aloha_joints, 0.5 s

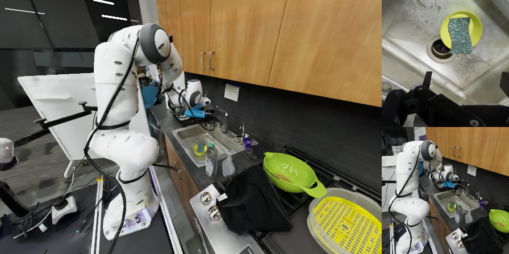R joints 38 13 -5 -128 2 156 -5, 509 325 297, 20 11 -97, -60 80 -3, 88. Camera 38 -426 760, 40 78 -47, 88 -48 -4
[0.664, 0.233, -0.090, -2.236, 0.029, 2.714, -0.095, 1.00]

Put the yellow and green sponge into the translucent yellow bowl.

[0.638, 0.244, -0.057, -2.222, 0.067, 2.694, -0.117, 1.00]
